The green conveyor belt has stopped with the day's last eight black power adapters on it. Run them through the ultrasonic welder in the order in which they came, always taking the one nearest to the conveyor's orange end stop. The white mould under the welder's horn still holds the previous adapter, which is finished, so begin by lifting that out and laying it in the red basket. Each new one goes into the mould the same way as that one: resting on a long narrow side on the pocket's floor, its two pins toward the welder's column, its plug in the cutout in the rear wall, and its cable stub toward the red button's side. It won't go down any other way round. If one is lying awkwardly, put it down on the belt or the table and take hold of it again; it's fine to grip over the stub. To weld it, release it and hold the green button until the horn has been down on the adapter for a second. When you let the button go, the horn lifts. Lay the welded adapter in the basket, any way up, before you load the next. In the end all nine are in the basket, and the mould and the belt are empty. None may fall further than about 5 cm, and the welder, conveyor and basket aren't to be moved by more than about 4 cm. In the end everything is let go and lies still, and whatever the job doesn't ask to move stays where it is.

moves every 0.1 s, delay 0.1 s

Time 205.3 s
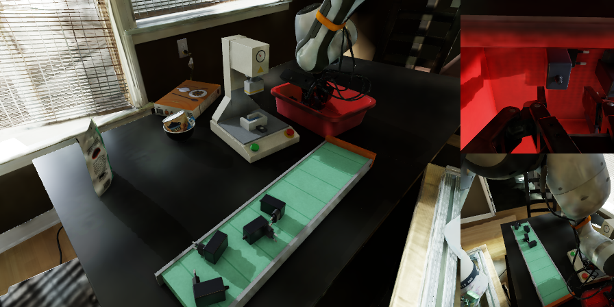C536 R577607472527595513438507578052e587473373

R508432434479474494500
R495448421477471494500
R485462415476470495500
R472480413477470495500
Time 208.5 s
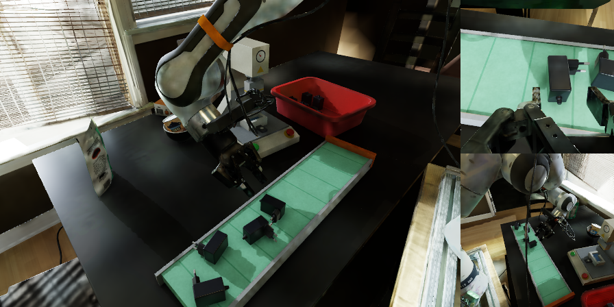C536 R512612363561564454440499420052e557491365

R500498501
R501498501
R502499502
R503499502
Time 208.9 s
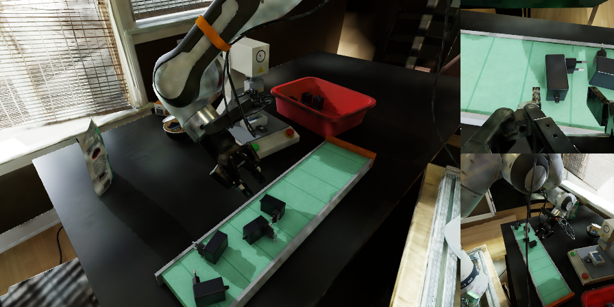C536 R511611363562564454440500420052e557491365

R503499502
R502499501
R502498500
R502498500
R502498500
R502498500
R502499500
R502499500
R502499500
hold
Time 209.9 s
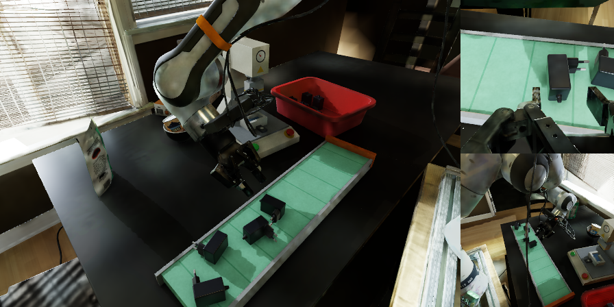C536 R512611363562564455440501420052e557491365

hold
hold
hold
hold
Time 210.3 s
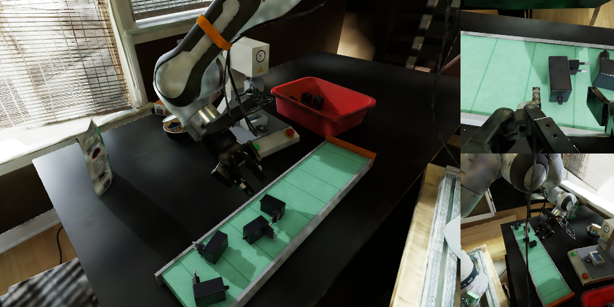C536 R512611363562564455441501420052e557490365

hold
R501503498
R503505497
R507510494
R511514491
R514518489
R515519489
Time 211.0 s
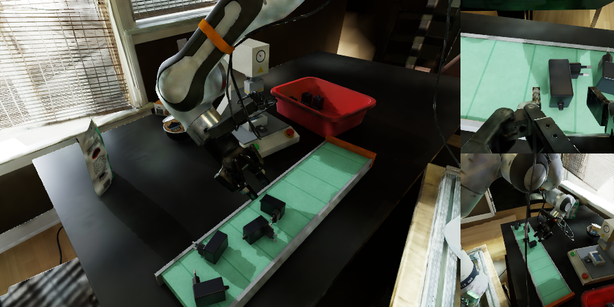C536 R516615360563563455441501419052e557490365

R513515492
R509511495
R505506498
R501503500
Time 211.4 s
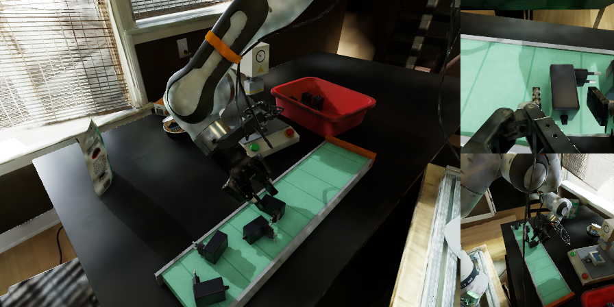C536 R519618358563563455441501419052e557490365

R499501501
R498501502
R498502502
R498502502
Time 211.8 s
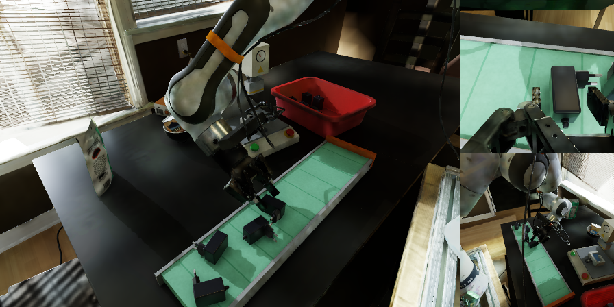C536 R519618358563563455441501419052e558489365

R499502501500501501460
R499502500500501501460
R499501500500501500460
R499500499500501500460
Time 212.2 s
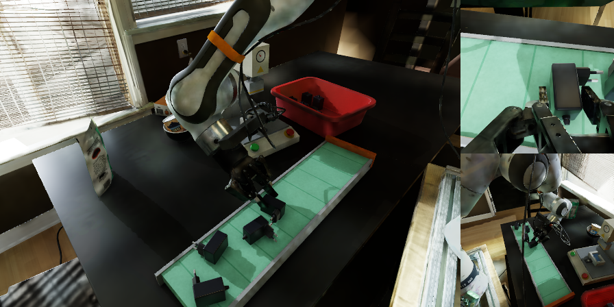C536 R519618358562564455441500420029e558489365

R499500499499500500469
R499500499499500500472
R500495499499500500472
R500490499499500500472
R500477499
R500465499
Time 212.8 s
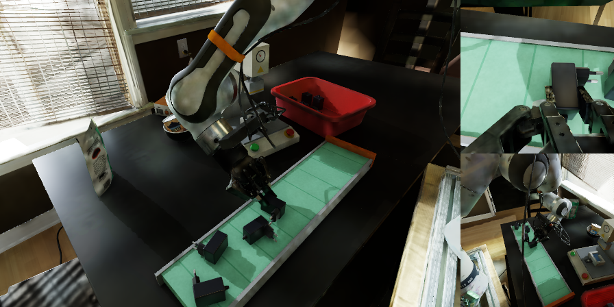C536 R518617359561565455441500420028e559488365

R510454502499505500490
R519448506499509500490
R536446517500520501490
R550446526500528501490
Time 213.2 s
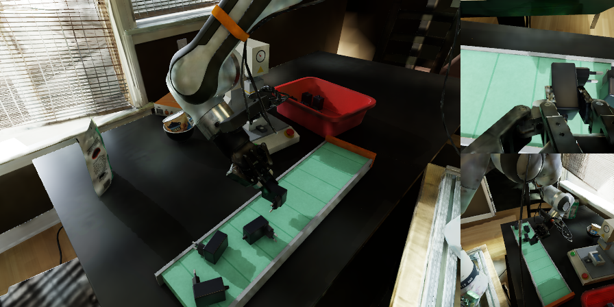C536 R523604363556566450433501426028e568478364

R554448537500535502490
R551450544501540503490
R539455550502542503490
R528460552502543504490
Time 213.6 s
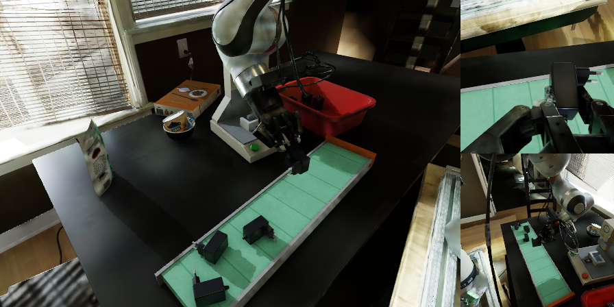C536 R537591377536567435412500452028e581467364

R517467556502543503490
R511473558501543502490
R507484562500543501490
R504493567499543501490
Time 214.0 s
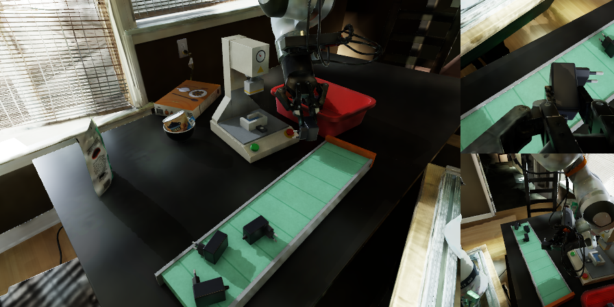C536 R546583397499570428400499501028e594462364

R501504573498543501490
R498512577497542501490
R490522581496541502490
R483530584495540502490
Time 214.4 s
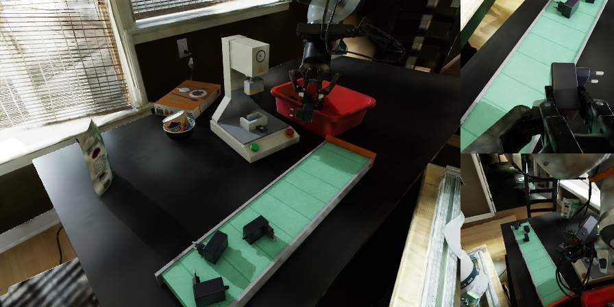C536 R549584419467570436410497544028e600466371

R471535586494538502490
R462537587494536502490
R451537584494532502490
R445535581495529502490
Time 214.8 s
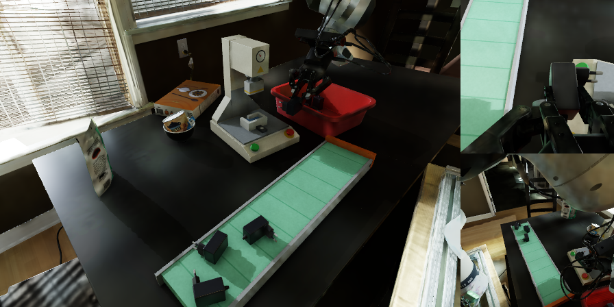C536 R543593439447568449430498571028e601474380

R445531570495523502490
R447528560496518503490
R454524545496512502490
R461521534497508502490
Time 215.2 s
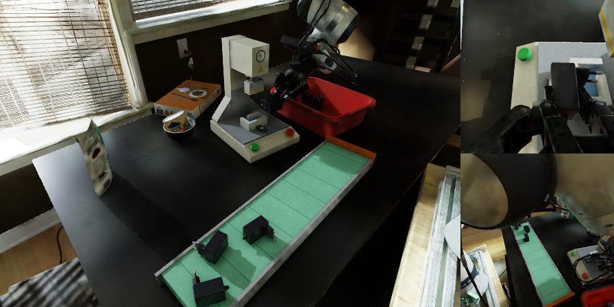C536 R530600457436566460447499585028e598486388

R470518524497504502490
R476515517498502502490
R481512512
R484510509
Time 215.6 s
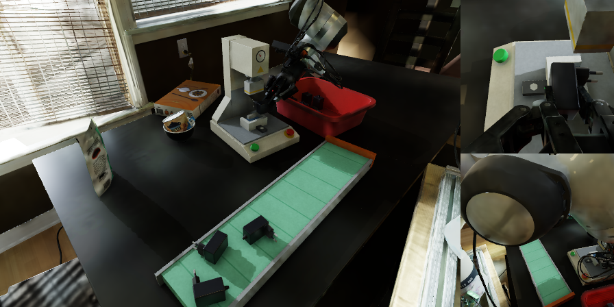C536 R526603460435566461448500585028e597491391

R486507508
R487506507
R488505506
R489505505
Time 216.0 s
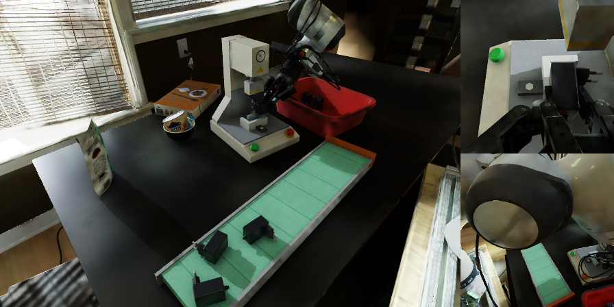C536 R525604461435566461448500586028e596493391

R489506504
R490505503
R493504502
R497501501
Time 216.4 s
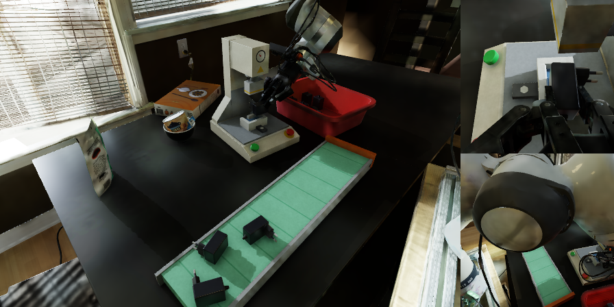C536 R522606462434565461449500586028e595495392

hold
R503497500
R503497500
R502498499
